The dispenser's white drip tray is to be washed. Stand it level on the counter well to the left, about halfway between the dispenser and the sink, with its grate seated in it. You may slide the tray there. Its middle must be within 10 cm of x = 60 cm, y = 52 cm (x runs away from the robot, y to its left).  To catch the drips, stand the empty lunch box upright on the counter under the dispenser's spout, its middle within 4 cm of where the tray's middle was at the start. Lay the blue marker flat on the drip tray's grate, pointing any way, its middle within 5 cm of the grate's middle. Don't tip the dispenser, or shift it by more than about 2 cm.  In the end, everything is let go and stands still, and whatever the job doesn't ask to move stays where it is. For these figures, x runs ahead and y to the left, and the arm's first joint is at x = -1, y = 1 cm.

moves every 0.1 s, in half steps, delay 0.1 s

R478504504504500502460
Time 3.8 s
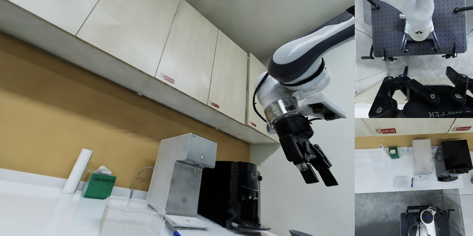C479 R581487336524594477412510453088e631408254

R459506508506500505460
R411512518514500509460
R373518524520500513469
R340522529525500517478
R321522530526500518488
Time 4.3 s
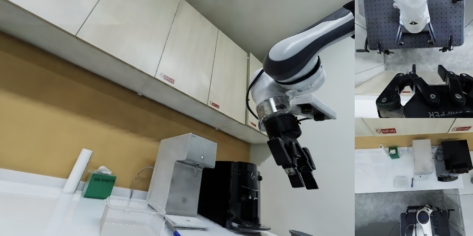C479 R572489338520597483412509453057e631407255

R312522535527500520500
R307522536527500520500
R304522538525502521500
R303524536525502521500
R301524538524502522500
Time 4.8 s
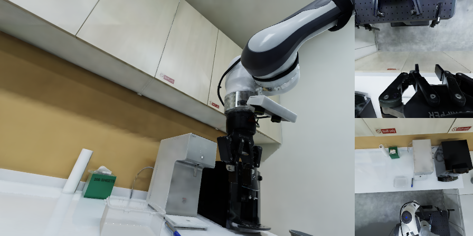C479 R536494345506600506412508453044e621401265

R301526538524500522500
R305524542527500520500
R306526547527500520500
R304526548527500520500
R301526548525500521500
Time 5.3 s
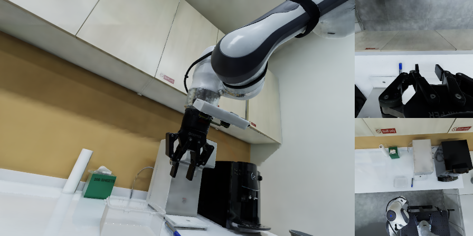C479 R501498350491596525412504453044e605396280

R308530547523500521500
R316534547518500521500
R339558555511500519500
R358580560507502517500
R396588557501502512500
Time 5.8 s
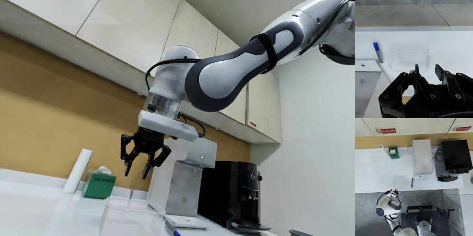C479 R472505358482589542412504453044e588398303

R425586546499502508500
R450556530
R466524518
R477500509
R483488507
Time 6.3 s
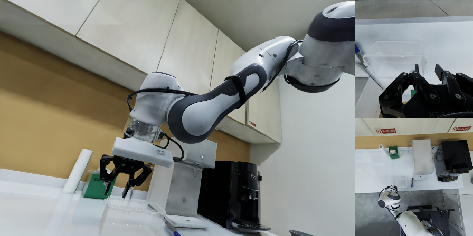C479 R462518364480589540412501453044e578406321

R489488506
R493490508
R498494507
R499496506
hold
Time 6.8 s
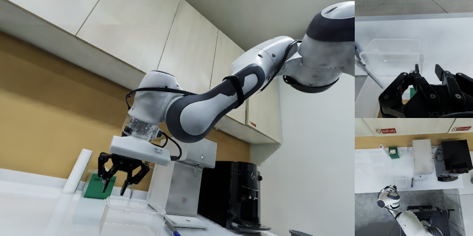C479 R460517365478588542412500453044e578407321

hold
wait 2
R493516510
R484534522500498500500
R475560531
R467580537
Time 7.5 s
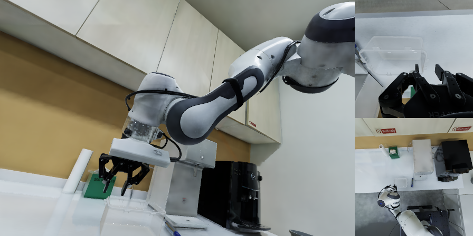C479 R460518367478587543412501453044e577408322

R465584533
R467578529494498499500
R473552517496498501460
R479530508496500501460
R484512502497500502460
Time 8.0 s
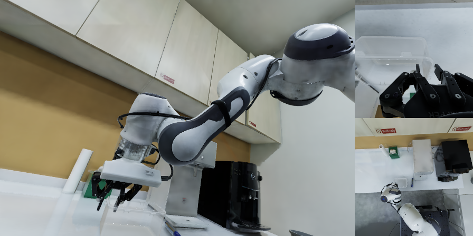C479 R457530373478588542412501452036e571414329

R487504500498500501469
R492504499498500501478
R494506499498500501486
R496506501500500500487
R496506501500500500487
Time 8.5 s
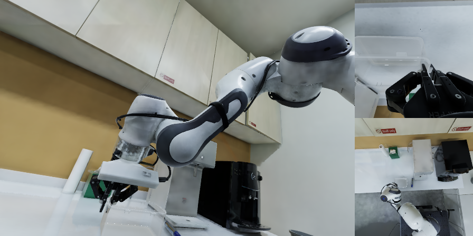C479 R455530373478588542412500452014e570415330

R497506500
R500506500
R500506500
R502506499
R501478502
R501450502
R483438525
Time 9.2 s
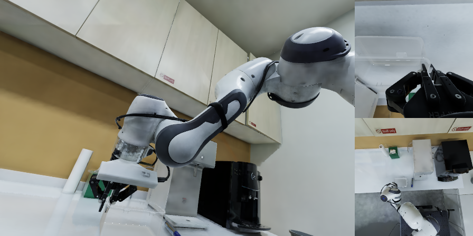C479 R455530373477588542412500452014e570416330

R470428547
R449440585
R429460612498498494490
R422484640496494495490
R419504659495492494490
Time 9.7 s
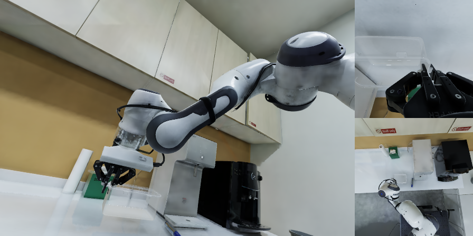C479 R448521383476587544412499453014e569417332

R433512669494488495490
R445512670495486496490
R458512645495486496490
R469510623496488498490
R476518582496492498490
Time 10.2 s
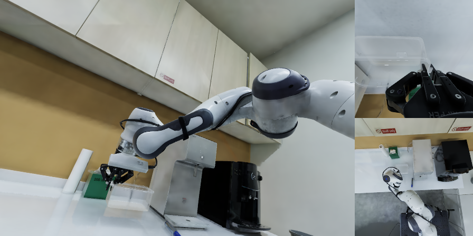C479 R437524415475587542414500448014e560437345

R480526550496494498490
R483520525496496498490
R487510510496496498490
R492496506
R497494502
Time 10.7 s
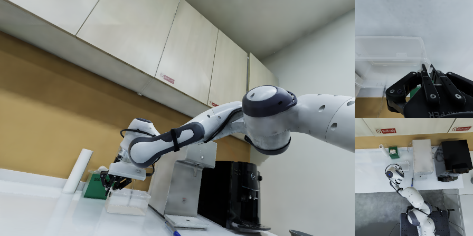C479 R434530424474587541415499447014e557448348

R501496502496498495531
R503496500496498495531
R506496501496498495530
R506490501496498495521
R509466496498498497512
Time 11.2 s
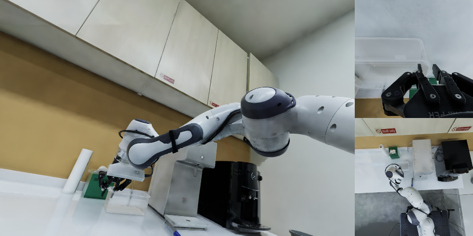C479 R434532424474587541416500447032e556450348

R513446490
R525416477
R538390464
R572400449496500495500
R604418438495502494500
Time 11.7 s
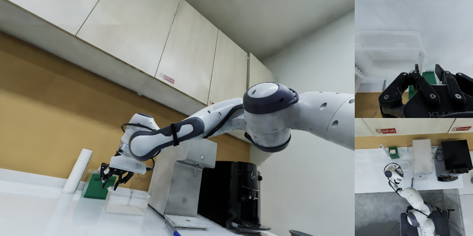C479 R433522423472587541416498446045e558444347

R649458432497504492500
R680488424496508495500
R701508416498510497500
R716516412498512497500
R722514410500512497500
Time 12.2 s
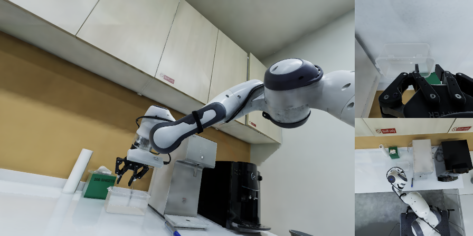C479 R452517415474588541414498449045e571424342

R723510412503512498500
R723506412506512498500
R721504411506512498500
R707504414506512498500
R695502418506512498500
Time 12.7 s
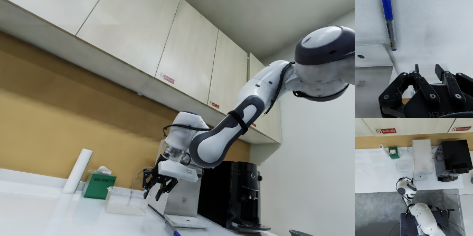C479 R485522404477588542411499454045e585407329

R660512437504510499500
R627522453504508499500
R581534478
R544542495
R520530497
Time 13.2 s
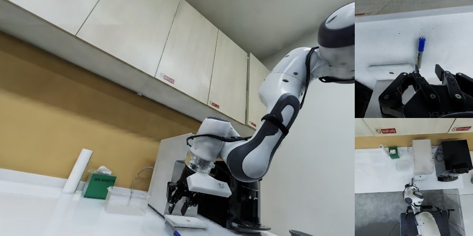C479 R507526397480587545409501458045e592400318

R508518497
R499506496
R496498495
R498496494
R500498493
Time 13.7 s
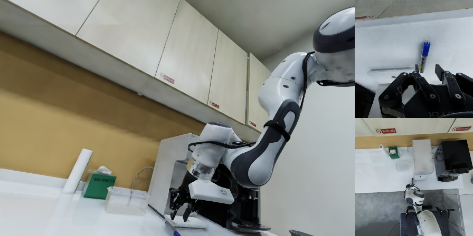C479 R510530398481587546409501459045e592401321

R501498494
R504500495
R505500496
R506500498
R506500498
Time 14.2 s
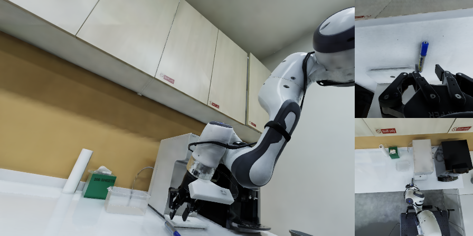C479 R509530397480587546409500459045e592401321

R505500496
R505500496
R502498496
hold
R500496500
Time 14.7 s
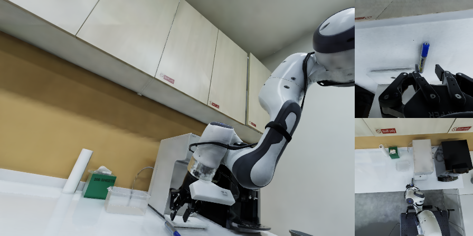C479 R510530397480587545409500459045e592401321

R500496500
R501496502
R503496500
hold
hold
hold
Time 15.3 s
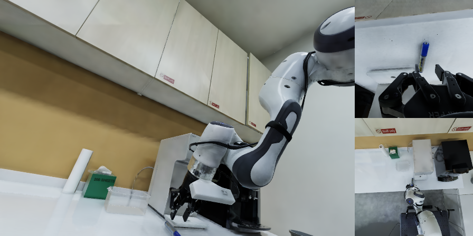C479 R510530397480587546409500459045e592401320

hold
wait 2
R497526510
R496550518500502500500
R490568527
R481578539
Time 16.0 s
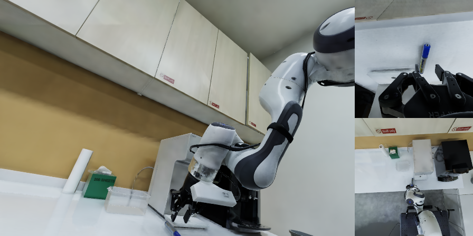C479 R511531397480586546409501458045e592401321

R477564537
R474546529
R477528522
R480516517
R485512514
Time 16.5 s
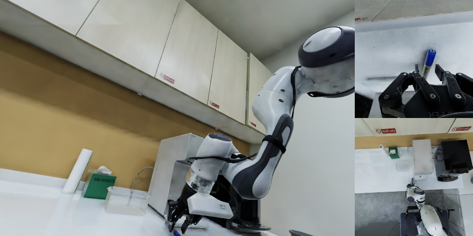C479 R510539400479587545409500459045e590406329

R488512511
R490512510
R493510508
R496508505
R500504503
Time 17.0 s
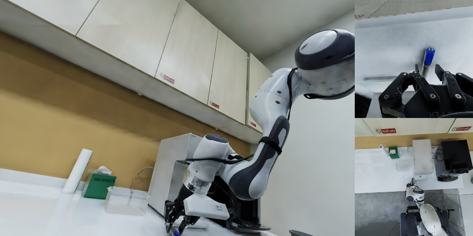C479 R508540401480587546408500460045e588407331

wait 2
R502496499
R502496499
R502496499
R502496499
R502496499
R502496499
R502496499
R502496499500500500460
R502496499500500500460
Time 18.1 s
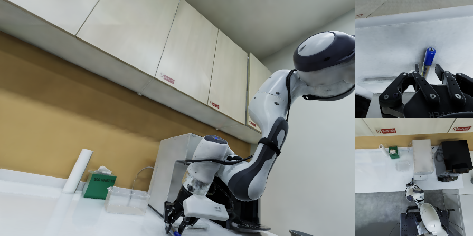C479 R508541402480587546408500460045e588408332

R503496498500500500460
R503498498500500500469
R503500498500500500478
R503500498500500500483
R503500498500500500483
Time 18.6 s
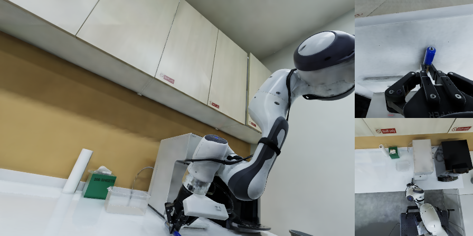C479 R508541402480587546408500460017e588407331

R503500498500500500483
R503500498
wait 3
R502478493
R506456488
R512420479
R517392470
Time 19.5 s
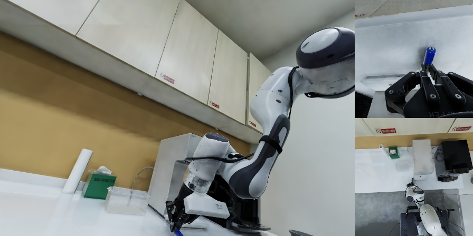C479 R508538401480586546408500461017e589406328

R533394481496496498490
R547408493495494496490
R561442519491490494490
R569472539488488494490
R574494560482486493490
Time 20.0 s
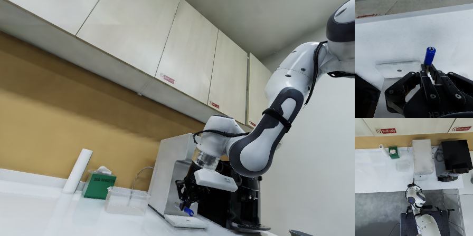C479 R515522401482588543408501461017e595399314

R575504571482486493490
R586510593484482495490
R594512607486480495490
R597516625493474500490
R596520633502472506490
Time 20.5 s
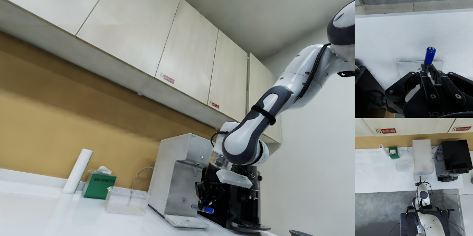C479 R532521413484592535411501455017e598398314

R588526632508470511490
R578530629516470515490
R562556614517474517490
R551582602516478515490
R526592575511486514490
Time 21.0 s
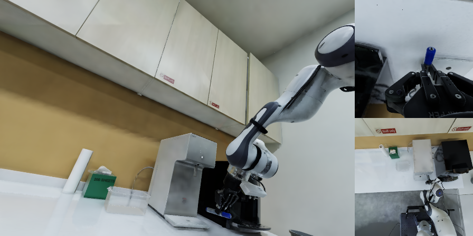C479 R553524434476590536419502442017e604401325

R507594557507492512490
R491564542506496511490
R482534533504496509490
R485512531505498506490
R490500527504498505490
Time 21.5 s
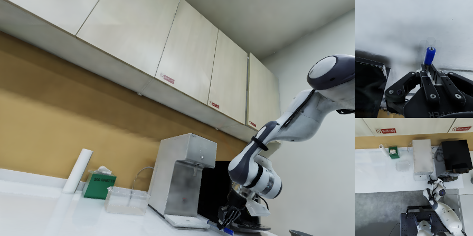C479 R559538440470588537422500437017e611409340

R493500525
R494502522
R495504516
R497506512
R498506507
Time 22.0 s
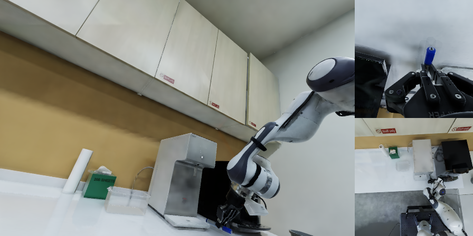C479 R558538443469587538423500437017e612410341

R498504504
hold
hold
R500496497
R500496497
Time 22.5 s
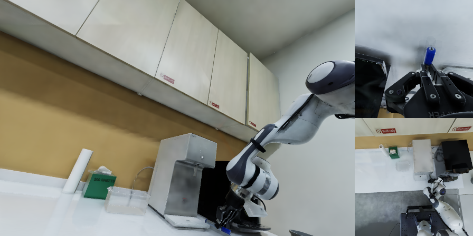C479 R557539444468587538423499437017e612412343

R502498496
R503498498
R503498498
R503498498
R503498498
R486500488
R467504479
R454508472
R447512465
R437510459499500498490
R431506457499498498490
R418502449499496498490
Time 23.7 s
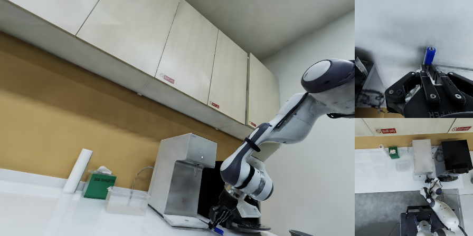C479 R549540440467586538424500435017e608412343

R407498442499494498490
R401496437499494498490
R400494432500494497490
R402494431500494497490
R403496430502494499490
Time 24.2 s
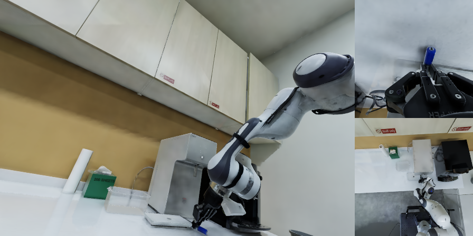C479 R528540430464586535429500429017e597411341

R405496429500496500490
R408498429499496498490
R410498429
R407498432499498498490
R401498434500498500490
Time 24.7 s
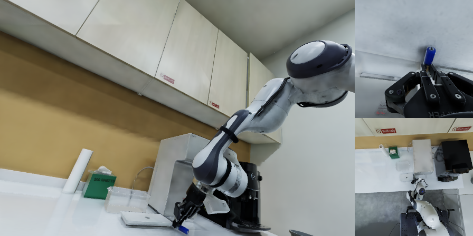C479 R510540418463587534433500426017e586411336

R398500436500498500490
R398502439500498500490
R398506439
R396510437497498500490
R396516437
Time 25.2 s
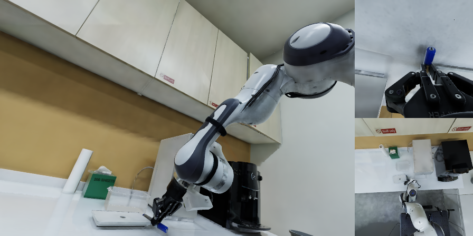C479 R489539403461586533436501423017e573411326

R398520433
R400522432498500497490
R400522429
R401520427
R402518425
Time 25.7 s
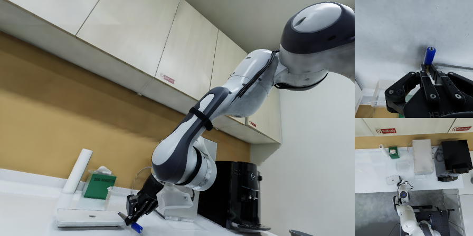C479 R470539388460586532438500422017e562414316

R404516427
R404516427
R405516429
R415516439
R426518450
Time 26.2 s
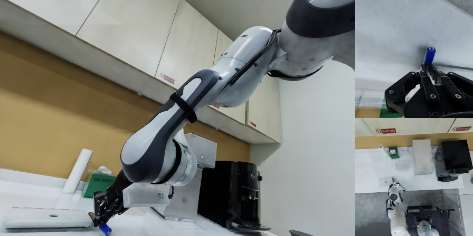C479 R453539372459586531438499421017e554418305

R468498487
R503478518
R517452530499498496490
R518432521498494494490
R490440493498472494490
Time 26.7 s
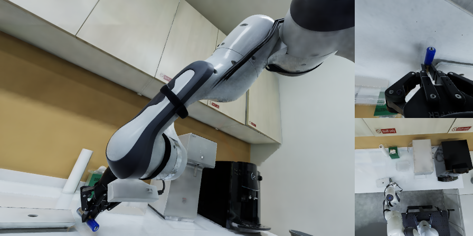C479 R447536370459585533437499422017e552419301

R465456469498450494490
R437478452498430494490
R418494449500418493490
R403500450501410494490
R393504450499406496490
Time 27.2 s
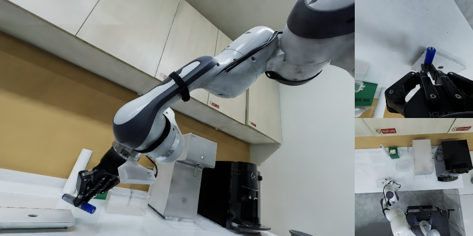C479 R438528364451586517468500405017e557416311

R402522458499422498490
R412538468499438498490
R436556480499462498490
R452566486498476497490
R471556491498486497490
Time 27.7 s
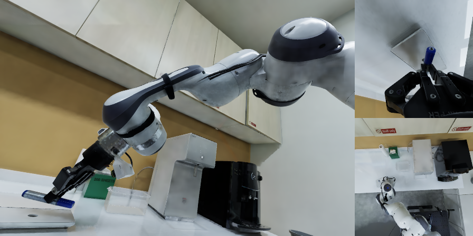C479 R424529356449586497509501400017e555423322

R482540496498492497490
R490524500498494497490
R494514502
R497512502
R498514501
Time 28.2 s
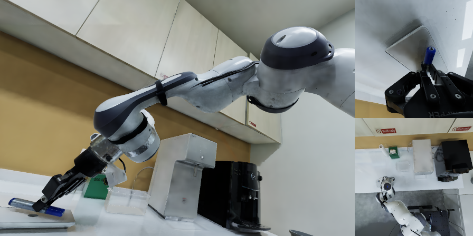C479 R422533355449586494512501401017e552427324

R498514501
R498512501
R500508500
hold
hold
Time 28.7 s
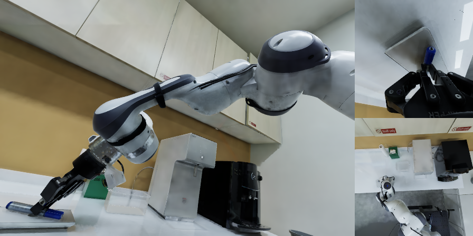C479 R421535356450586493514500401017e552429325

hold
hold
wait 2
R503498500500502500527
R503496500500502500527
R508476501500502500527
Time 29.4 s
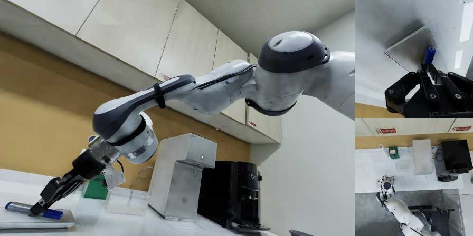C479 R421535356450587493514500401022e552429325

R513458500500502500518
R525426514500508500509
R538404524500516500500
R552410564500538500500
R563428595503556500500
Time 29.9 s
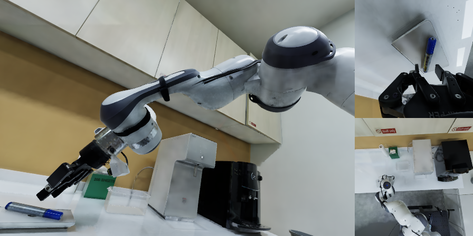C479 R421525359448585495509500400045e554425324

R570452628503576500500
R566466643505588504500
R558470646505594506500
R551470644506594508500
R546466643506592511500
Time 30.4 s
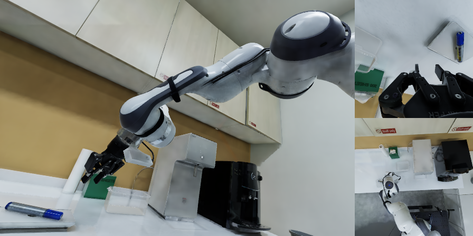C479 R433516385453586521461501408045e556420319

R538464646508592511500
R518488636508578511500
R500512624506562508500
R479536593506538505500
R467548569507522502500
